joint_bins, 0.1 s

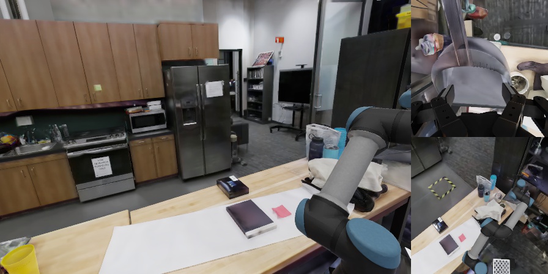R joints -218 -43 35 -94 -90 -269, 756 -413 298, 17 -12 -98, -76 61 -21, 70. Camera -549 255 677, 89 34 -30, 34 -94 -6

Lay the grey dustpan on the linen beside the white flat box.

122 129 125 128 129 120 210
